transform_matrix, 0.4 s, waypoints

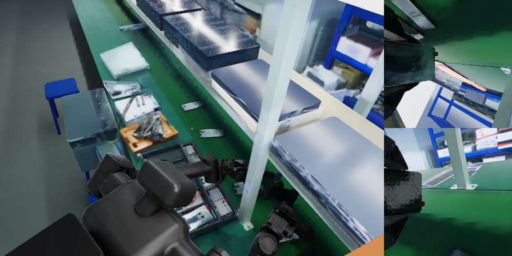R 605 -193 129, 88 24 -41, -44 12 -89, 75. L 578 -149 149, 25 -94 -25, 45 -11 89, 75. Camera -186 -376 1145, 53 54 -66, 71 -70 0
right matrix: 0.164 -0.443 0.881 0.605 -0.962 0.124 0.242 -0.193 -0.216 -0.888 -0.406 0.129; gripper: 0.075
left matrix: 0.858 0.449 0.250 0.578 0.332 -0.114 -0.936 -0.149 -0.392 0.886 -0.247 0.149; gripper: 0.075

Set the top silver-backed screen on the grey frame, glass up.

right matrix: 0.166 -0.437 0.884 0.605 -0.963 0.120 0.240 -0.193 -0.211 -0.891 -0.401 0.130; gripper: 0.063
left matrix: 0.858 0.449 0.250 0.579 0.332 -0.113 -0.936 -0.148 -0.393 0.886 -0.246 0.149; gripper: 0.085
